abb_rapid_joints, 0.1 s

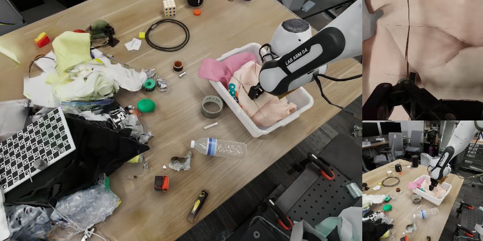R joints -14 34 -3 -127 -1 160 -9, 505 -153 44, -3 0 -100, 12 99 0, 72. Camera 310 406 826, 35 -28 -89, -62 -78 0
MoveAbsJ [-13.8,34.3,-3.0,-127.0,-1.2,160.1,-8.8], vmax, fine, tool0;
g_MoveTo 71.6;

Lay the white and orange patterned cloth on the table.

MoveAbsJ [-14.5,34.3,-2.3,-127.4,-0.3,162.0,-8.9], vmax, fine, tool0;
g_MoveTo 30.4;
